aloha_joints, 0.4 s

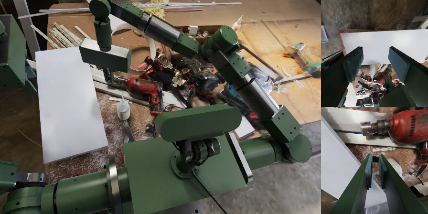R joints 21 121 18 -32 94 108 92, 474 141 142, 1 0 -100, -43 -90 0, 11. L joints -82 52 50 -102 34 -97 48, 387 354 268, 1 0 -100, 100 6 1, 47. Torso joints 473. Base. Head 0 48. Camera -1 148 735, 46 -24 -85, -24 -96 14
[-1.436, 0.909, 0.871, -1.772, 0.596, -1.692, 0.839, 0.54, 0.370, 2.112, 0.311, -0.558, 1.642, 1.893, 1.600, 0.13, 0.473, 0.000, 0.000, 0.000, 0.000, 0.834]

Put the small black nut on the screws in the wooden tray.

[-1.436, 0.909, 0.871, -1.773, 0.596, -1.691, 0.839, 0.54, 0.369, 1.911, 0.212, -0.626, 1.682, 1.872, 1.450, 0.00, 0.473, 0.000, 0.000, 0.002, 0.000, 0.832]
